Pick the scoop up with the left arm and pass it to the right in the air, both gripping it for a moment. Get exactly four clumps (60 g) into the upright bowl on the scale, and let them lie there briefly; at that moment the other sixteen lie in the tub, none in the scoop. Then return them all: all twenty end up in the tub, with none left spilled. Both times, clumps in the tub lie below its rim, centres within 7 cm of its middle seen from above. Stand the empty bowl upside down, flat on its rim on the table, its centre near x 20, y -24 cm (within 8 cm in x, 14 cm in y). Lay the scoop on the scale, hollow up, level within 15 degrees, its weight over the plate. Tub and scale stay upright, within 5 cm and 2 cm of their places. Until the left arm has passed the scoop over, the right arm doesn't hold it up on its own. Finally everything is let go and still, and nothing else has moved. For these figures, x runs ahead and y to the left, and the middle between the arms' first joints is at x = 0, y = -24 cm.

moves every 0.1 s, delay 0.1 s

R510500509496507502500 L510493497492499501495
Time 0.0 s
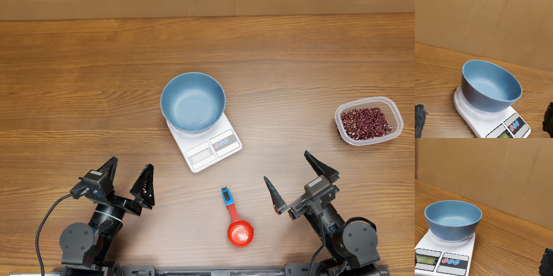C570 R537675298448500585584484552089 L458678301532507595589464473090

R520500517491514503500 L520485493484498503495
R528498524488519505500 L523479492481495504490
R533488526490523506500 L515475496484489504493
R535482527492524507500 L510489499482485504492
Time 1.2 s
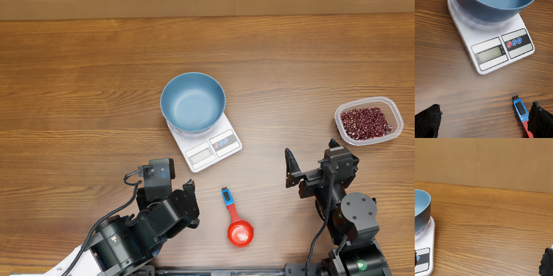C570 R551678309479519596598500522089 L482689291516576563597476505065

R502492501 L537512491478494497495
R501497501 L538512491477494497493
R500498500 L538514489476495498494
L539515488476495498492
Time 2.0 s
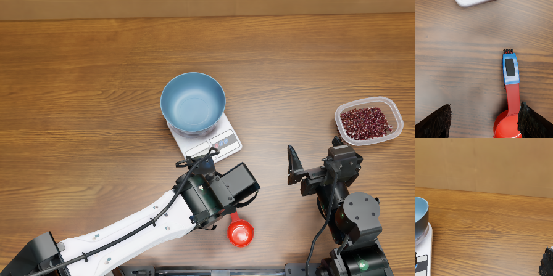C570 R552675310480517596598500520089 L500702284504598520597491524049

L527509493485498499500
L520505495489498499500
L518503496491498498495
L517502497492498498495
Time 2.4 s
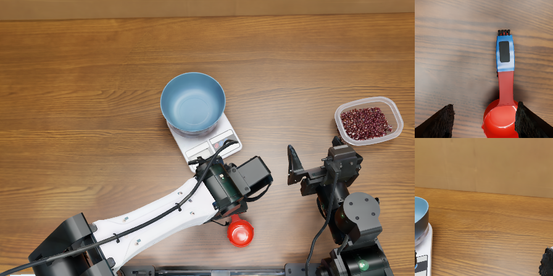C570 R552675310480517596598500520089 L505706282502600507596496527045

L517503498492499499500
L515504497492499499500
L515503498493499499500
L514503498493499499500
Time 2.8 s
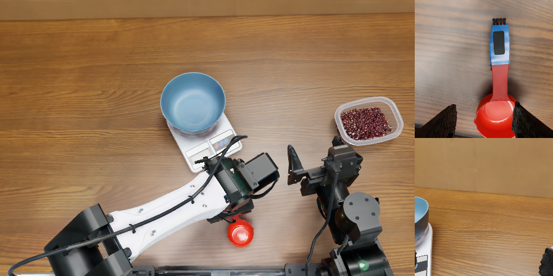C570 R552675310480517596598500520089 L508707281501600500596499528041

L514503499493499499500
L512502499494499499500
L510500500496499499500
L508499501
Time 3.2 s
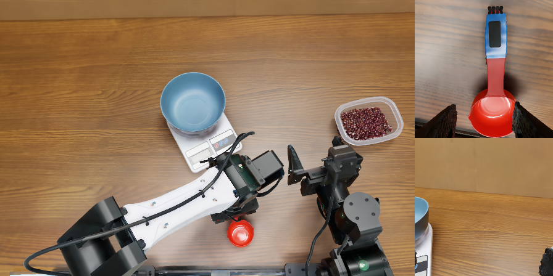C570 R552675310480517596598500520089 L510709280500600492596502528041

L507498502
L507499502
L506499502
L504500501
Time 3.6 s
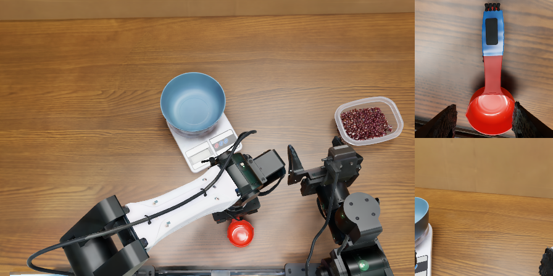C570 R552675310480517596598500520089 L511709280501600491596502529041

L503500501
L502499501
hold
hold
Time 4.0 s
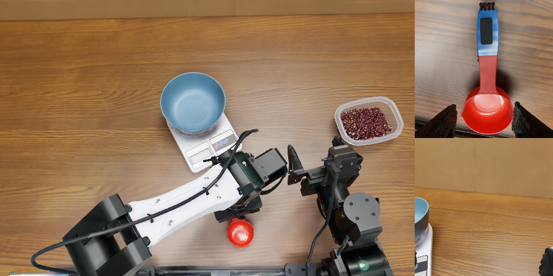C570 R552675310480517596598500520089 L512709280501600491596501529041

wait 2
L501512501
L502524503501499500500
L500533502
L494538498499498502500
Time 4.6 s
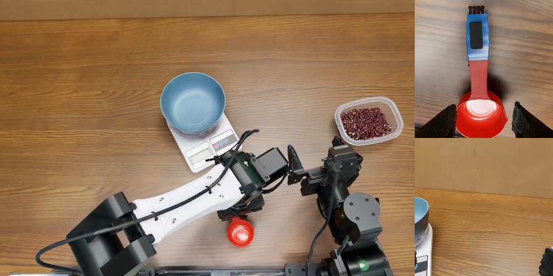C570 R552675310480517596598500520089 L514710281503600492596499529041

L492537495499498503500
L492534494499499503500
L491524494499499503500
L491514494499500503500
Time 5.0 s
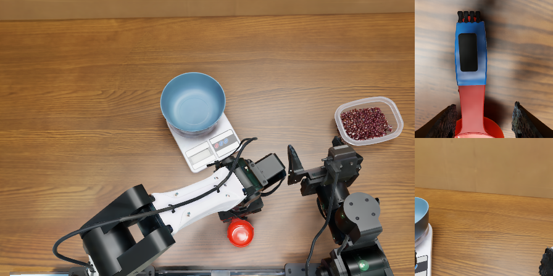C570 R552675310480517596598500520089 L515722282504600492595499531041

L492508496
L493507496
L493507496
L493506496
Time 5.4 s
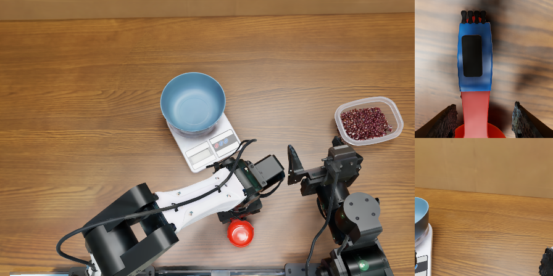C570 R552675310480517596598500520089 L514723281503600492595500531041

L494505497
L497503499500500501460
L499501500500500500460
L499500500500500500484
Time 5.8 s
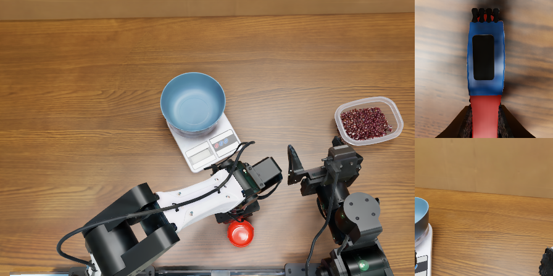C570 R552675310480517596598500520089 L513724280502600491595501531016

L499500500500500500485
L499500500500500500485
L499492500
L499483500
L501474500
L504466503
L512468507504500495490
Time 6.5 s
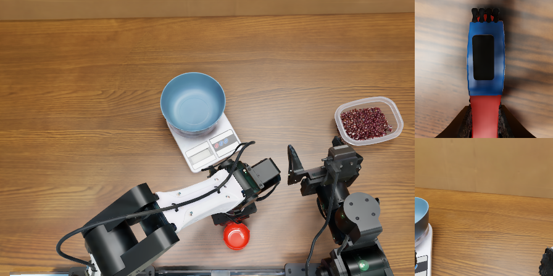C570 R552675310480517596598500520089 L510723279497599488595507531017

L514473509505500494490
L511481507504500495490
L508484506503500496490
L508484507503500496490
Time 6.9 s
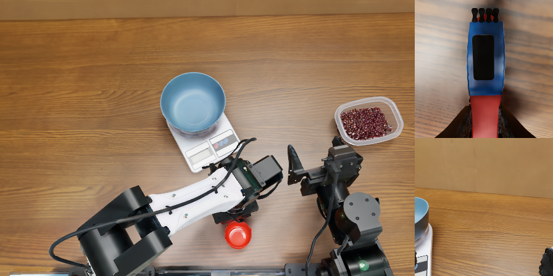C570 R552675310480517596598500520089 L511720279499599489595505531017

L508484506503500496490
L508486506503500496490
L505490504502500497490
L502496502
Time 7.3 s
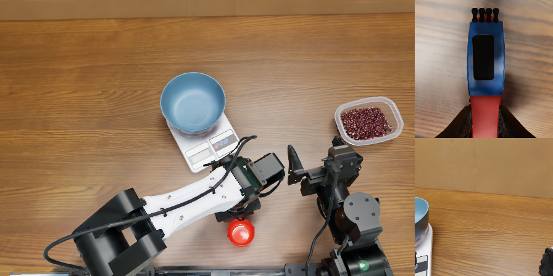C570 R552675310480517596598500520089 L513716281502600491595501531017

hold
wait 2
L503494513500498498490
L506488526501497496490
L510484536502496494490
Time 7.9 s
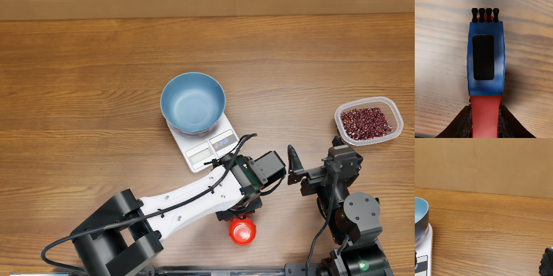C570 R552675310480517596598500520089 L513715281502600492595500531017

L509487538500496494490
L508492537499497495490
L508496536498498495490
L508499535498498495490
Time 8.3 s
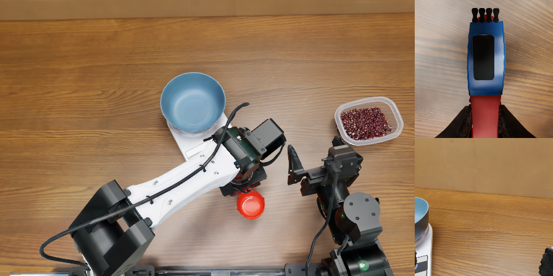C570 R552675310480517596598500520089 L518705297512599498592489539017

L510500536498498494490
L510502536497498494490
L510505537497498494490
L510508537497498494490
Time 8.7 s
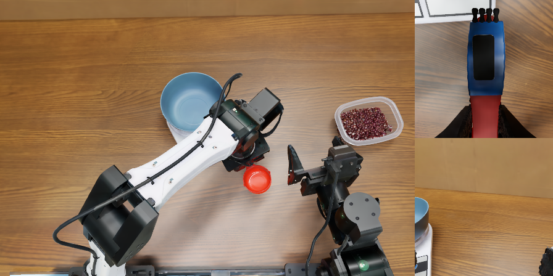C570 R552675310480517596598500520089 L521701310520598501588482544017

L511510538497498494490
R491509499495496494500 L511511538497498493490
R483518498491493489500 L511512538497498493490
R477525497488490484500 L507513523497499495490
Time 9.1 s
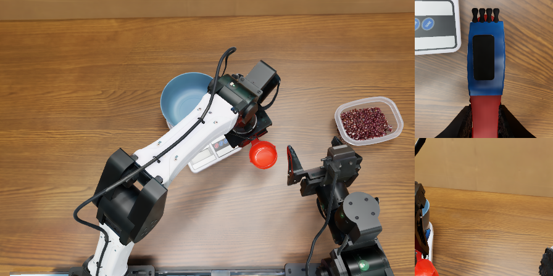C570 R551676310478520596597499522089 L524699324527596504584475548017

R476528497487490481500 L504514509496501498490
R486518499492494485500 L503514500496502499490
R489515500494495486500 L504514499496502499490
R490515499494496487500 L502515499496502500490
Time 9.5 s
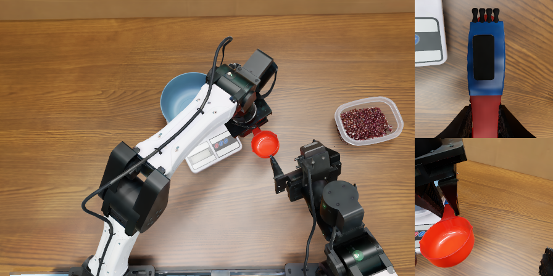C570 R543683308472536589593489534089 L525699329529595504582472550017

R487518498493495487500 L502515499496502500490
R493513499495497490500 L501513499497502500490
R495510500496497491500 L500508500
R495509500496497491500 L500502501
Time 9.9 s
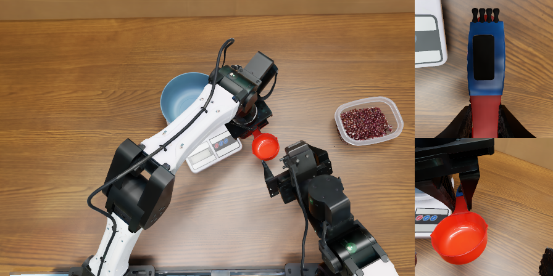C570 R539688308471545585590483540089 L526703328529596501583474549017

R493510499496497491500
R494510499496497492500
R496509499497497493500
R496508500497497493500
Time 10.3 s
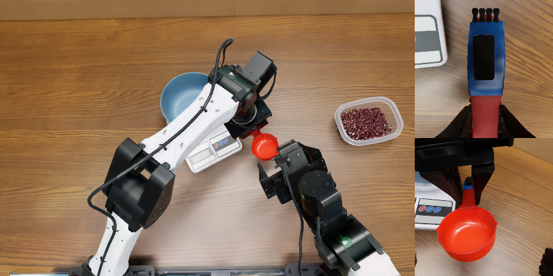C570 R537690308471550581588480544089 L526703328530595500583474549017

R495509499497497493500
R496507499498498494500
R499505499499499495500
R501504499499500496500
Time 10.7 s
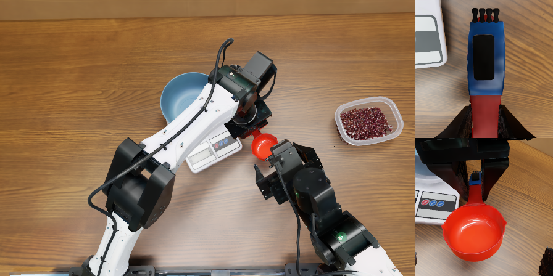C570 R535692308471554579585478547089 L526703328530596500583474549017

R501503500500500497500
R500502500
R500503500
R500502500
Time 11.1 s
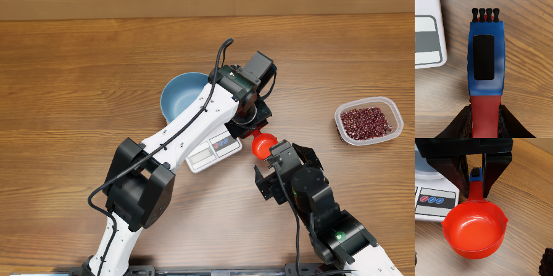C570 R535693307472555579585477547089 L526703328530595500583474549017

hold
hold
hold
R495506507500499499500
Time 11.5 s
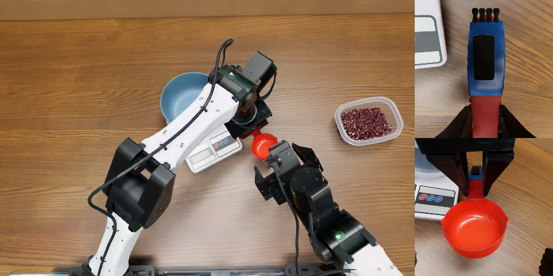C570 R535693307473556579585475547089 L526703328530595500583474549017

R491512513500498499500
R493513510
R495516507498498498500
R495512508
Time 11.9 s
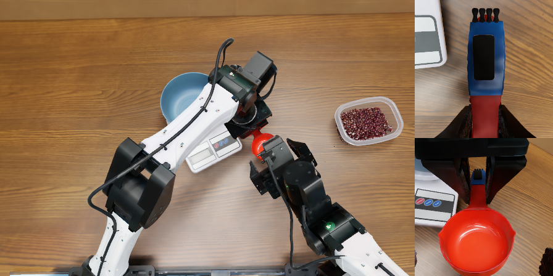C570 R533695311473555579584474547089 L526703328530595500583474549017

R496515508
R498514503
R498512502
R498510503
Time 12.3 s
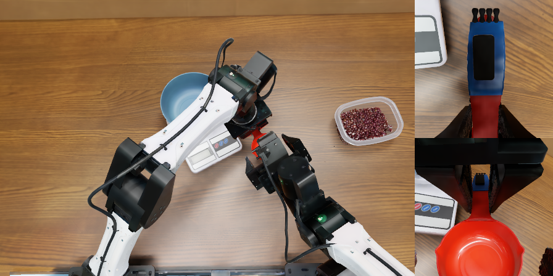C570 R531697315472554579583473548089 L526703328530595500583474549017

R499511504
R499511504
R499510505
R499508503
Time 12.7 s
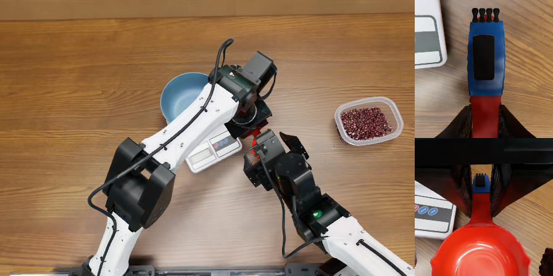C570 R530699317473555579583472548089 L526703328530595500583474549017

R500505501
R500502500
hold
hold
hold
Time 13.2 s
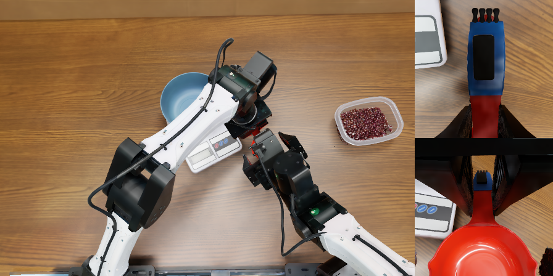C570 R530701317473555579583472548089 L526703328530595500583474549017

hold
R500502499500499501460
R500502499500499501460
R501503498499499500460
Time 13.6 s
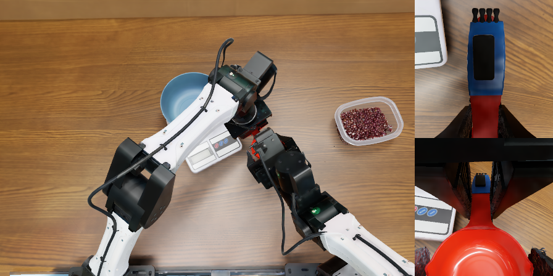C570 R530700318472555579583473548066 L526703328530596500583474549017

R499504497499499500460
R499503497499499500460
R499503497499499500460
R500503497
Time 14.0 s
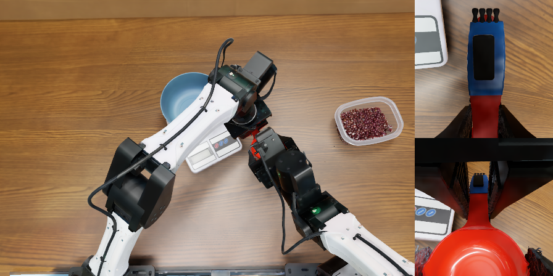C570 R530700318472555579583473548064 L526703328529596500583474549017

R500503497
R500503497
R500503497
R500503497
R500503498
R500502498
R500502498
R500502498
R500502499
R500502499
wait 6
L499499500500500500524
L499500500500500500524
L499500500500500500518
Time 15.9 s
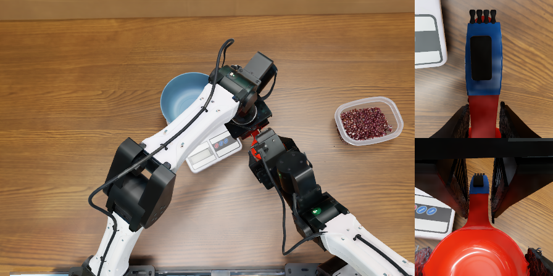C570 R530702317471556578583474550064 L526703328530595501583474549030

R501493506503502500490 L499500497
R501491507503503500490 L499500497
R501492507503502500490 L500500497
R501492507503502500490 L495487497
R501492506503502500490 L490474497
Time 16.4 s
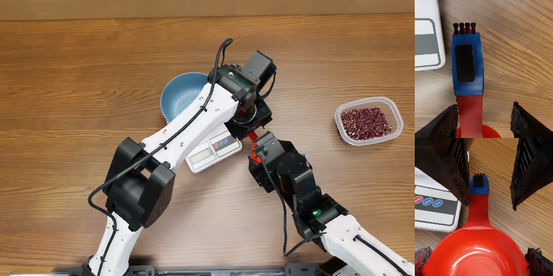C570 R530703316470557576582475551064 L526703329530595501583474549039

R501493506503502500490 L481469499501503501500
R500493505 L473467502504505501500
R505504508500504504490 L465472500505508503500
R511517510499507508490 L462477498505510504500
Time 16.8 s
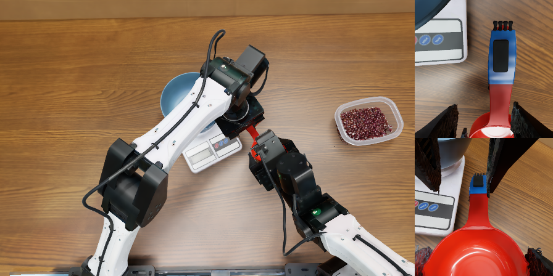C570 R530702317471555578583474549064 L519698327526597497585479549039

R516529509496509511490 L458485494504511505500
R520543502491509512490 L455493492502512507500
R520549497488508513490 L454496491501512508500
R518547496489508514490 L455495491502512508500
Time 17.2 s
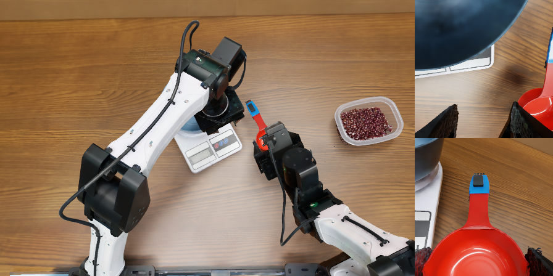C570 R534704324474549583590480540064 L508694328522597498589480542039

R514545494490507513490 L455493491503513508500
R512544492490505512490 L455492491503513508500
R508540488490503508490 L454493491502513508500
R505536486491501505490 L454494491502512508500
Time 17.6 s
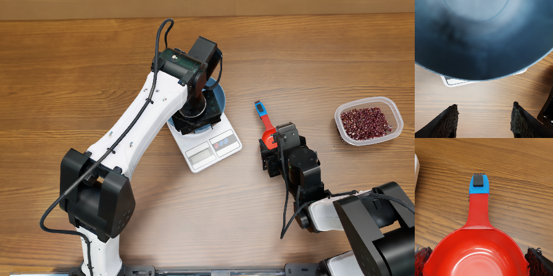C570 R539716327476548584595494530064 L493693326514599497594488532039

R501525485493499504490 L454495491501512508500
R502518486494499502490 L454495490501513509500
R502512487495499502490 L454495490501513509496
R502510488495499502490 L454495490501513509500
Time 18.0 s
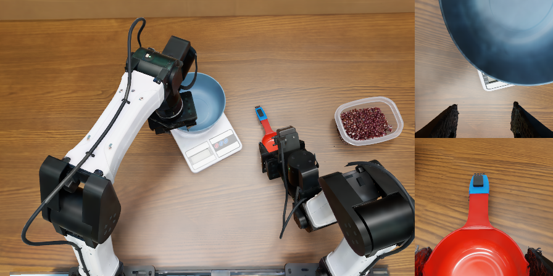C570 R540721327476550583596497529064 L479692325506600497597495523039

R502510487495499501490 L454495490501513509500
R502510487495499501490 L454495489501513509500
R502508490496499501526 L455496489501513509500
R501507492497499501526 L455496489500513509500
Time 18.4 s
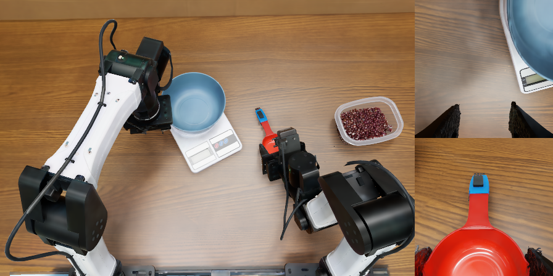C570 R540722326475551583596499529065 L464691324498600498599502514036

R502492490497499500521 L455496489500513509500
R501475493 L454496489500513509500
R504453500503500501496 L454496488500513509500
R507446506505500501500 L455495489500514510500
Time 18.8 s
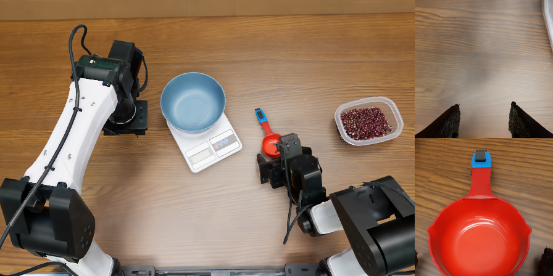C570 R541723320476559577595500530087 L450690322490600499599510504036

R517452511501501500492 L456496491500514510500
R523454518500500499494 L456496492500514509500
R527459522498499497488 L470498492500510507500
R528463521497497496490 L484498493500508505500
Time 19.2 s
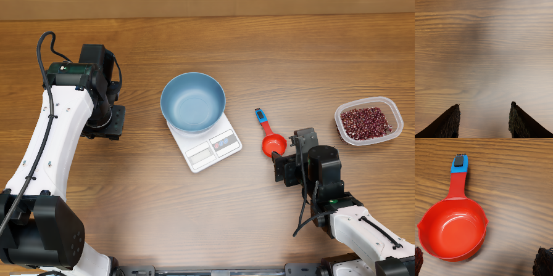C570 R550715318480568571597503525077 L436689321483598501598517495036

R529465521496496495487 L495499495500505503496
R531466521496495495491 L498499496500503502500
R532467522496495494487 L499500496
R533472521494495494490 L499500496
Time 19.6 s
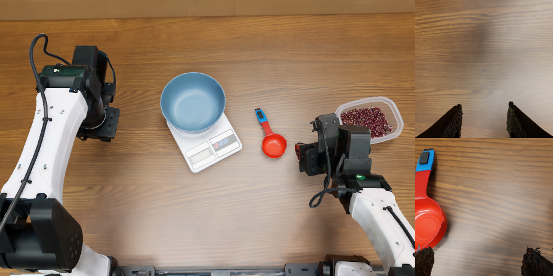C570 R561710320484578561598504521063 L434689320480598501598520490033

R534475519493495493486 L500499496
R536475520493495493491 L500499498
R538475520493495492487
R539476520493495492491
